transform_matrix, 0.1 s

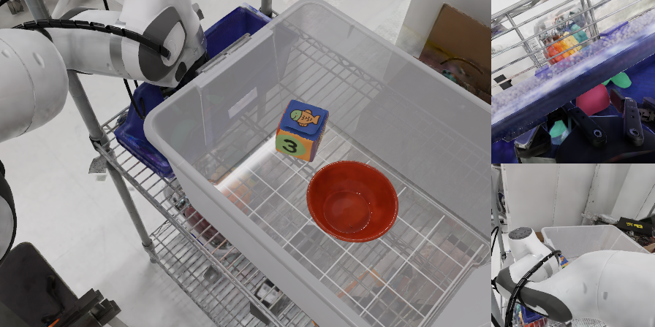R 738 305 43, 16 -15 -98, 92 -35 21, 67. Camera 381 -173 829, 35 37 -86, 73 -69 0
matrix: 0.370 0.915 0.160 0.738 0.925 -0.347 -0.154 0.305 -0.085 0.205 -0.975 0.043; gripper: 0.067

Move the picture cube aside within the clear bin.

matrix: 0.369 0.915 0.161 0.739 0.925 -0.347 -0.153 0.306 -0.084 0.205 -0.975 0.042
